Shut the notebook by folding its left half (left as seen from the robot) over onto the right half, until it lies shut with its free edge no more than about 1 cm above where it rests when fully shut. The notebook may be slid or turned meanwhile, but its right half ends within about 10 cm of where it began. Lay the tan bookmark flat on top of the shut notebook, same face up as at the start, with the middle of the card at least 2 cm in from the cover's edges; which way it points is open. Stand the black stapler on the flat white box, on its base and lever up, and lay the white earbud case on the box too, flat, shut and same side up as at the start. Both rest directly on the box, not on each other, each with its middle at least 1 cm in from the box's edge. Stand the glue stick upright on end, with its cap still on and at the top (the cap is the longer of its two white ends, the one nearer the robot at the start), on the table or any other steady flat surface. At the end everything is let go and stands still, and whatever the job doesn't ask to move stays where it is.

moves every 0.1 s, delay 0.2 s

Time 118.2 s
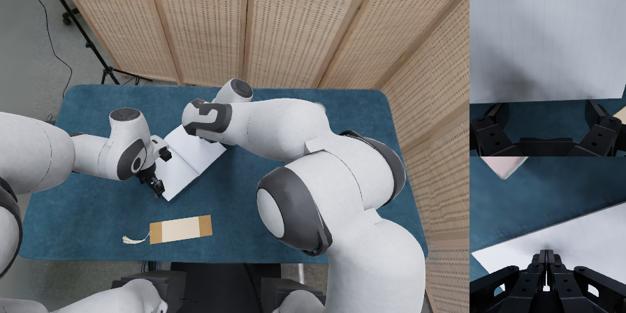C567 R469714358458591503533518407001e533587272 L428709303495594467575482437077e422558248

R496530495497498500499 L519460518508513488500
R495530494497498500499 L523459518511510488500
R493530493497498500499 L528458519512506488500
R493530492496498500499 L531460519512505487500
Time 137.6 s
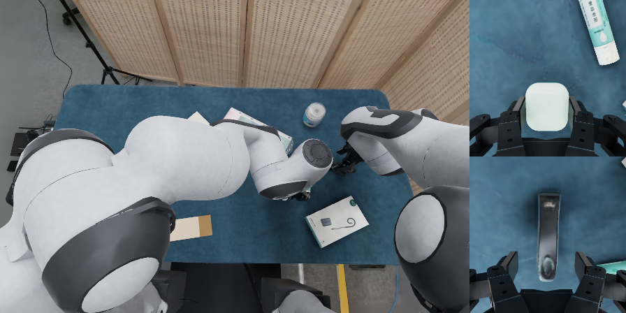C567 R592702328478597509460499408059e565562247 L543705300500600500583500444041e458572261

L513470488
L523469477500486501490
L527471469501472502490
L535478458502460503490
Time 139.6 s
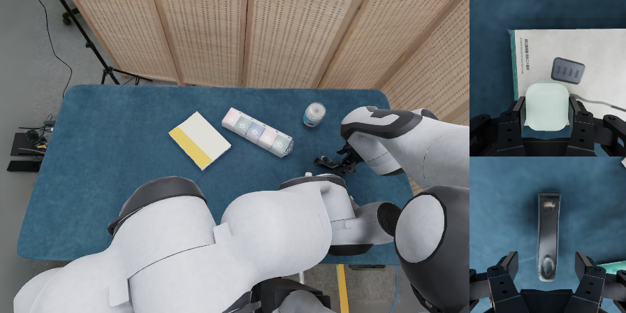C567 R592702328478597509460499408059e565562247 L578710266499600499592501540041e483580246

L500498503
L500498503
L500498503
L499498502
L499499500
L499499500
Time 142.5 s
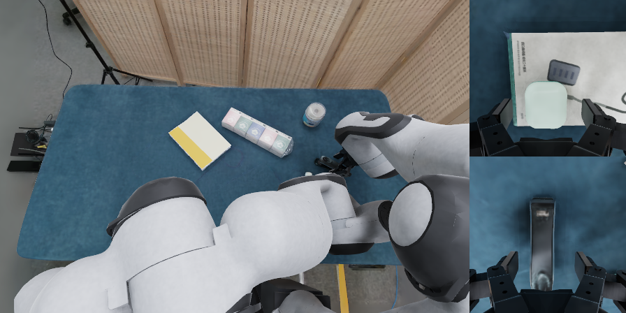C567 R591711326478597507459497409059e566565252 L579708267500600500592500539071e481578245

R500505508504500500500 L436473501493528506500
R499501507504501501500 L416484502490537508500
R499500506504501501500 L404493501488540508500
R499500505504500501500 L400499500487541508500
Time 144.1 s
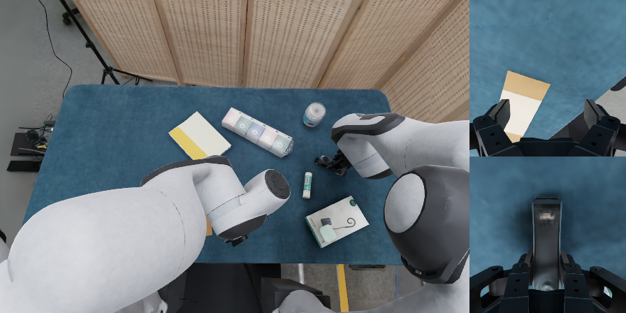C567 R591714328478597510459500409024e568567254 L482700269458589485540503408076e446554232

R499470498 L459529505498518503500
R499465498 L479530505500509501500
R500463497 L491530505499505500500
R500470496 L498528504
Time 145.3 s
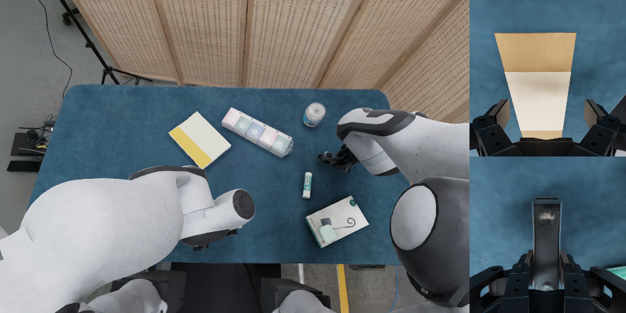C567 R591705329478597509459499409024e566563249 L464712268452587491515499401076e446555238

R500498498 L504510508
L504509506
R501503500 L503508503
R501503502 L502506500
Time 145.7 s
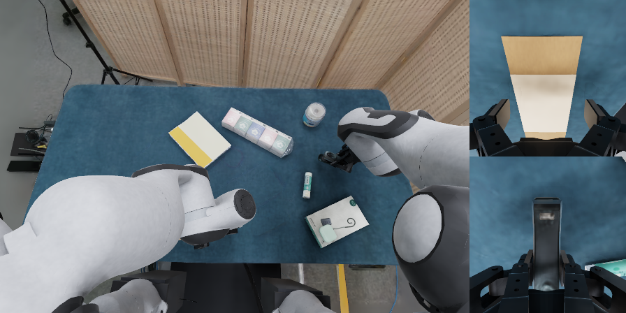C567 R591703328478597509459499409024e565562247 L465713270451587493515500401076e446556240

R501502502 L501502499
R501502502
R501502502 L501497499
R501502503 L500496500
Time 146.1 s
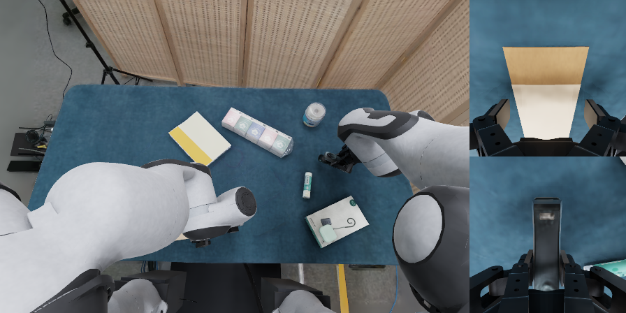C567 R591703327478597509459499409024e565562247 L465715271451587491515499401076e448558243

R501502503 L499496500
R501502503 L498496501
R501502503 L498496501
R501502503 L498496501
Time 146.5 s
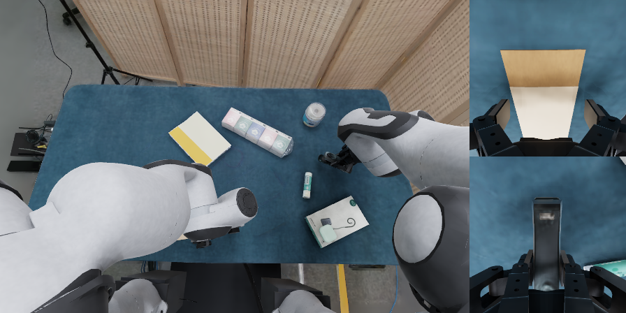C567 R591703327478597509459499409024e565562247 L465715270451587492515499401076e448558243

R501502503 L498496501
R501502503 L498496500
R501501503 L498496500
R501501502 L498497499
L497498498
L497499497
L498500497
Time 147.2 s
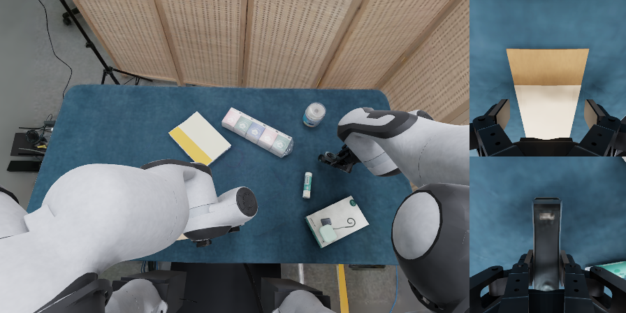C567 R591704328478597509459499409024e565562248 L466714271451587493515500401076e447557242

hold
hold
hold
hold
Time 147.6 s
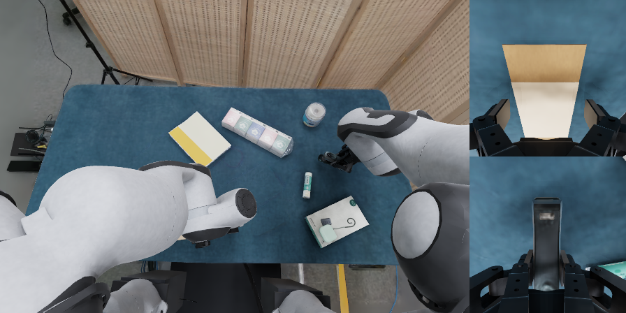C567 R591704328478597509459499409024e565562248 L465714270451587492515500401076e447557242

R500485491
R500470481501498500490
R500469462501483500490
R499470442500469501490
R498478419500458502490
R497485405500453502490
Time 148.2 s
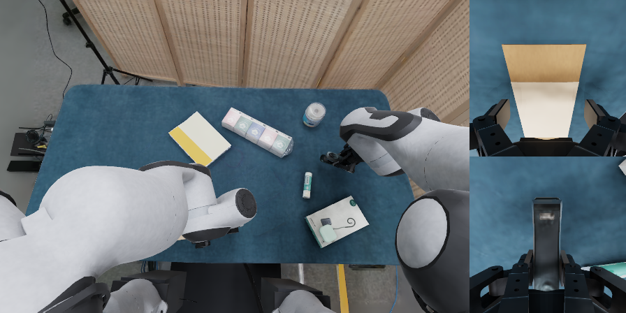C567 R592698321478597505477499403024e565559241 L465714270451587492515500401076e447557242

R496493405500451502490
R494498410501450502490
R492507428501464502490
R491514443501477502490
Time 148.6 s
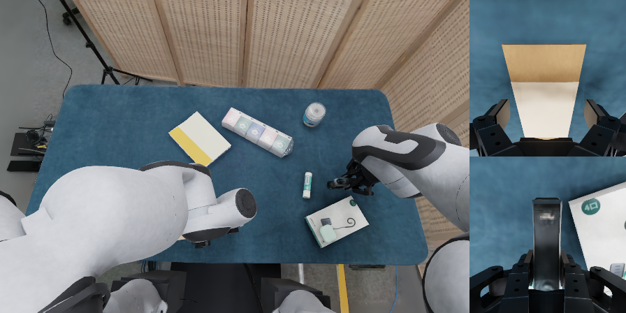C567 R594698300478597494520498402024e564555233 L465714270451587492515500401076e447557242

R492518462501488501490
R495520476502494500490
R497518485501497500490
R498517491
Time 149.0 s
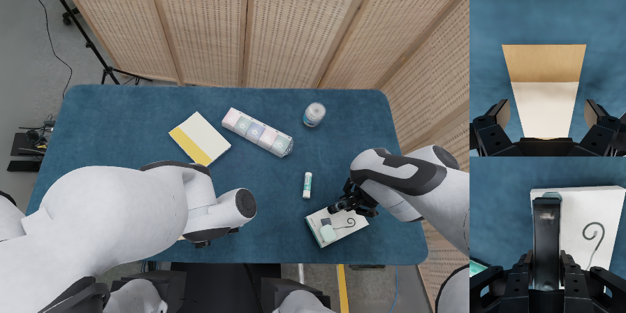C567 R592702288478597490537499407024e564554229 L465714270451587492515500401076e447557242

R498515494
R498513495
R497509496
R496506498
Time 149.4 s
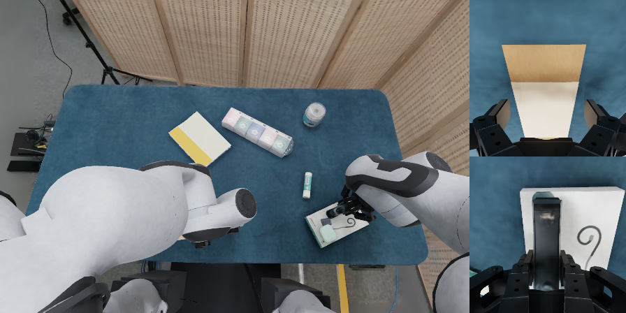C567 R593706286480597489539497408024e565554231 L465714270451587492515500401076e447557242

R496503498
R496502499502500502490
R496502499502500502490
R496502499502500502490
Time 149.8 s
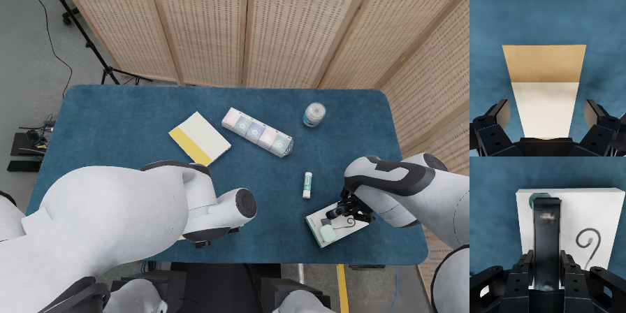C567 R593707286480597489539497408024e565555232 L465714270451587493514500401076e447557242

R496502498
R497502498
R497502497
R498501498
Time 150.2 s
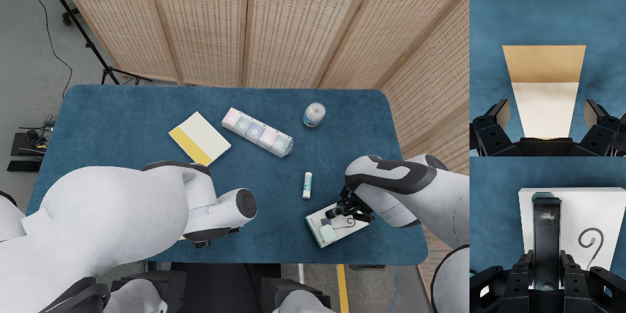C567 R592707286478597490539499408024e565555232 L465714270451587493514500401076e447557242

hold
hold
hold
R499500500500500500530
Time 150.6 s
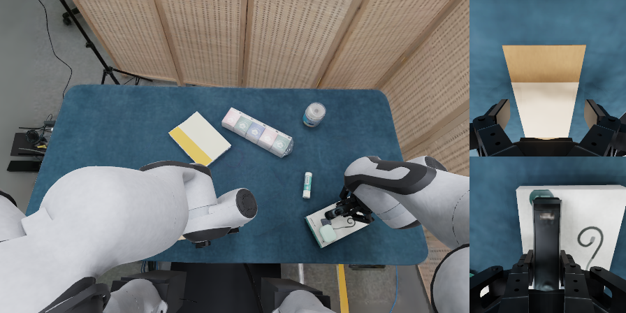C567 R592708285478597490539499408024e565555232 L465714270451587493514500401076e447557242

R499500500500500500530
R499498500500500500530 L500504502
R499496500500500500522 L501508503
R499478500500500500509 L501509503
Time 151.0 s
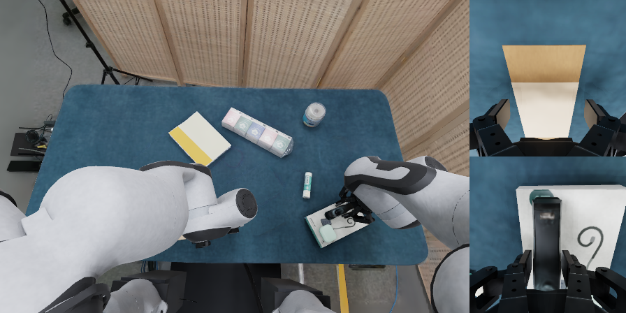C567 R592708285478597490539499408045e565555232 L465714270451587493514500401076e447557242

R499461500 L500511503
R500444499 L500512502
R501432498 L500513502
R503444496 L500512502
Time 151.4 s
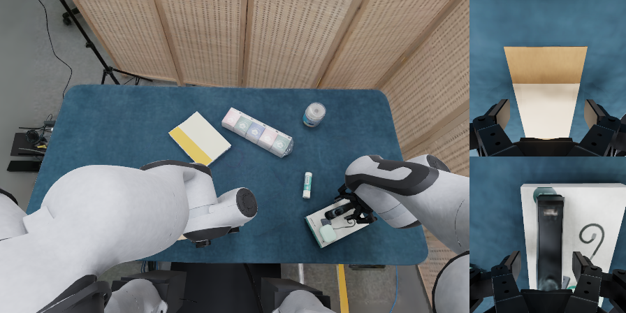C567 R591703286477597490540500408054e563553227 L465715271451587492515499401076e447557242

R505462495 L501510503
R506481492 L501509503
R506494490497501498500 L501508503
R506499488496501498500 L500508503
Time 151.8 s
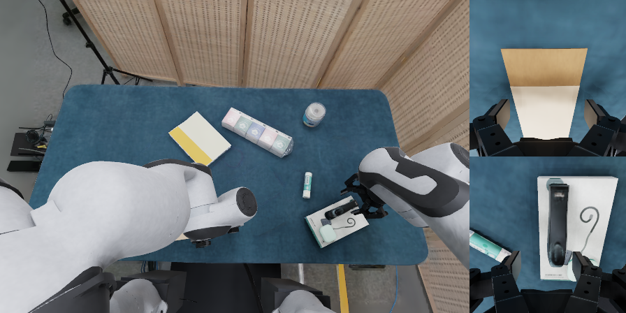C567 R590689288476597494540504408054e560551216 L465715270451587491515499401076e448558244

R507499489496501498500 L501508502
R506497491497500498500 L501506501
R505497495 L501504500
R503496498 L501502500
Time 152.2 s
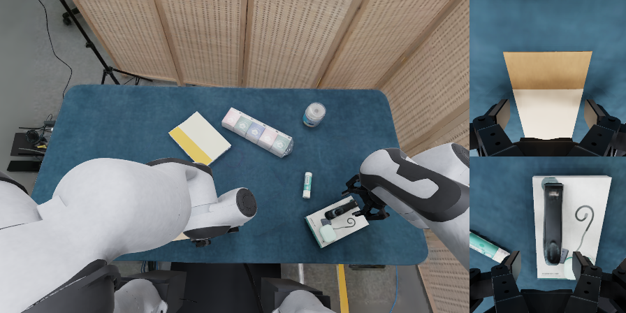C567 R591690286478597491539500408054e560551215 L465717271451587492515500401076e448559245

R501496500 L501502500
R500496501 L501502500
R500497501 L501502500
R500498501 L501502500
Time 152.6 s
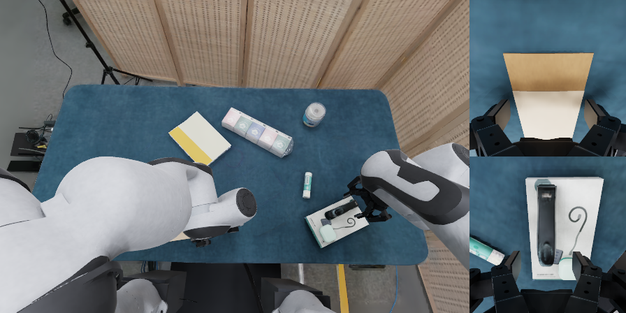C567 R592689285478597490539500408054e560550214 L465717271451587492515500401076e448559245

L501502500
L501502500
L501501500501500500483
L501500500501500500483
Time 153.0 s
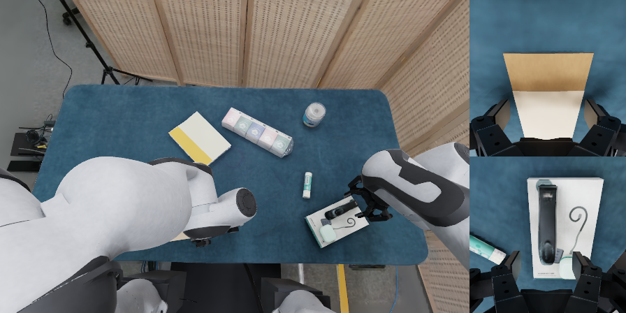C567 R592689285478597491539500408054e559550214 L465717271451587492515500401076e448559245

L501500500500500500483
L500500500500500500494
L500500500500500500500
hold
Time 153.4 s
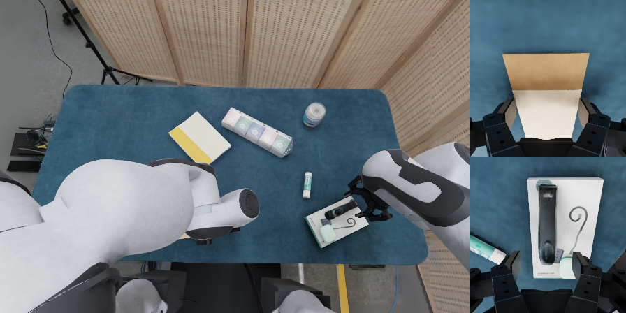C567 R592689285478597491539500408054e559550214 L466716272450586494513501401063e449559244

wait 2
L498493499
L496487497499498499490
L496481497
L496474497
L495470498
L494468498
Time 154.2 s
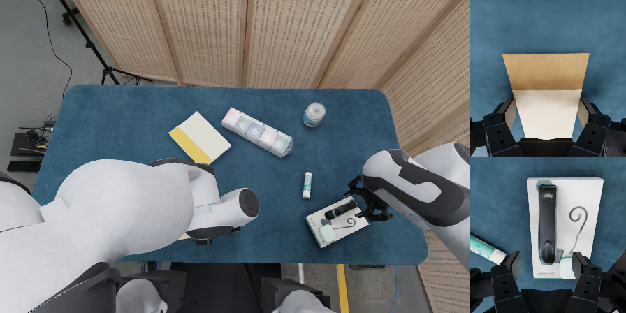C567 R592689285478597491539500408054e559550214 L466715271450587492515500401063e448558243

L494472497
L493478494
L492483492
L492486491
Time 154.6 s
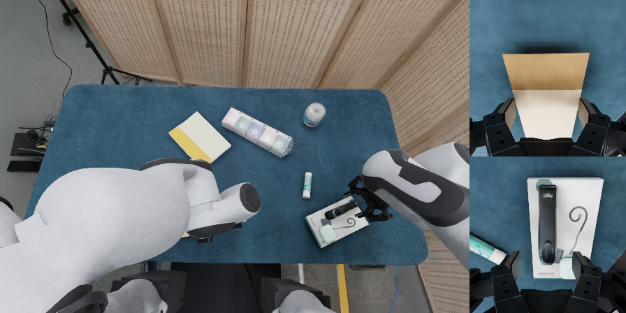C567 R592689285478597491539500408054e559550214 L467711273451587493515501401063e447556240

L492487491
L492487491
L493487494
L495488499
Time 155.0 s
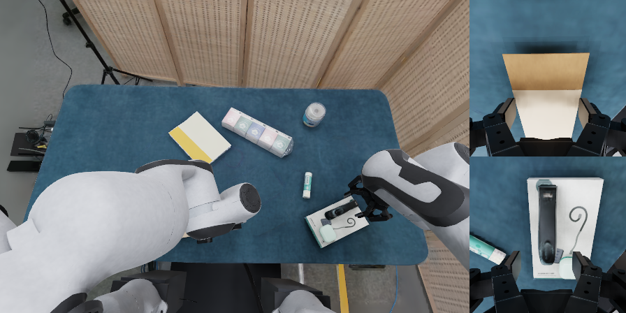C567 R592689285478597491539500408054e559550214 L466710271450586491515499401063e446556238

L497490503
L499494505
L501498504
L502501501
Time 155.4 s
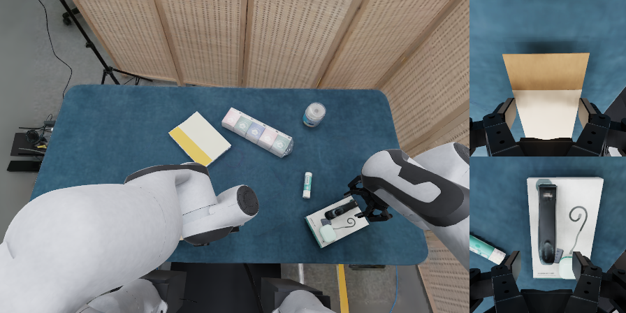C567 R592689285478597491539500408054e559550214 L464707271450587492515500401063e445554234

L503503500
L503504499
L502504499
L502504500
L502504500
L502504500
L502504500
L502503500
L502503501
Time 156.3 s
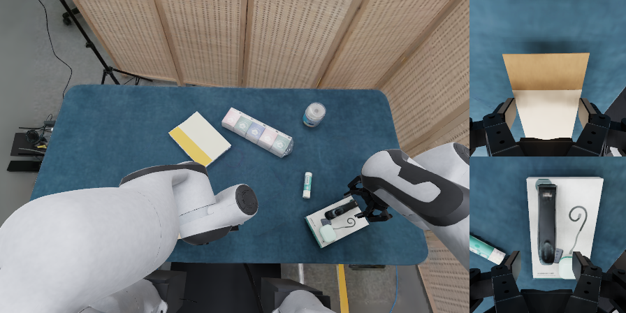C567 R592689285478597490539500408054e559550214 L464707271451587493515500401063e444554233

L503502501
L503501502
L502500502
hold
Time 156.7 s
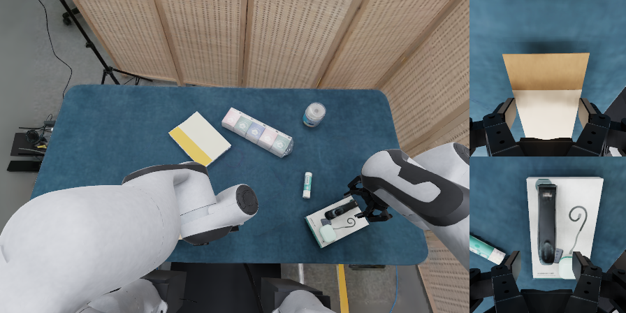C567 R592689285478597490539500408054e559550214 L465707271451587492515499401063e444554234

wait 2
L500485509
L501470518
L503468543501514500490
L504469566501528500490
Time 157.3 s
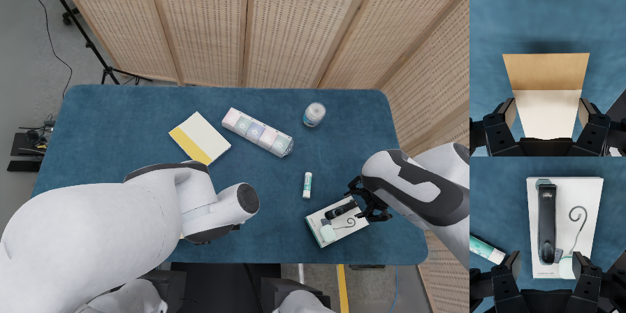C567 R592689285478597490539500408054e559550214 L466706272451586491516499401063e444554234

L503477584502536500490
L502485591501537501490
L504493593500536501490
L508500593499536501490
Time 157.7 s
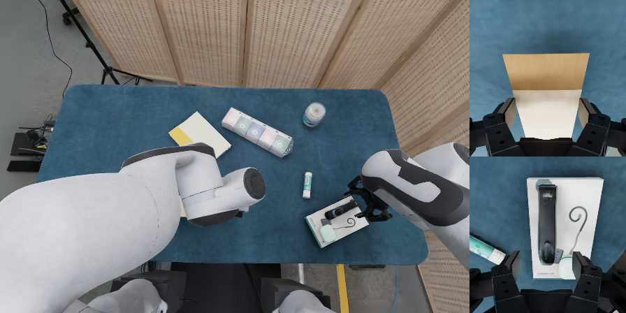C567 R592689285478597491539500408054e559550214 L469699293451587507487501401063e443554236

L510505593499536501490
L512507593498536501490
L512510589498538501490
L512513585499539501490
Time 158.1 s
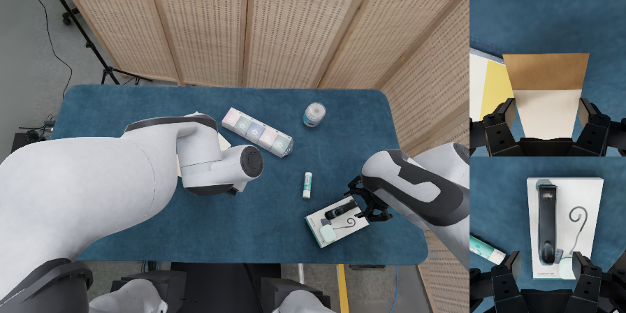C567 R592689285478597491539500408054e559550214 L471698323457587526449501414063e443558247

L509519567500529501490
L507525550500517501490
L506526530500509501490
L507524518500506500490
